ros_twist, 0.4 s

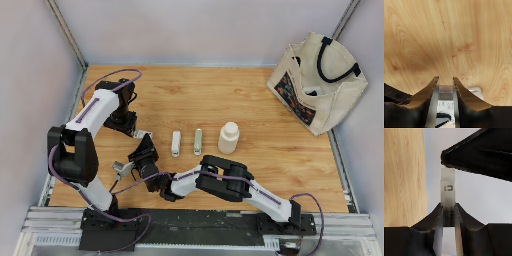R 276 198 115, 89 46 -2, 1 2 100, 15. L 299 260 120, 4 20 -98, 98 -19 0, 18. Camera -174 10 970, 50 2 -86, 2 -100 -1

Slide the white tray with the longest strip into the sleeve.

right_twist: {linear: {x: 0.000, y: -0.001, z: 0.003}, angular: {x: 0.00, y: 0.00, z: -0.01}}
right_gripper: {position: 0.012}
left_twist: {linear: {x: 0.000, y: -0.001, z: 0.000}, angular: {x: 0.00, y: 0.00, z: 0.02}}
left_gripper: {position: 0.017}
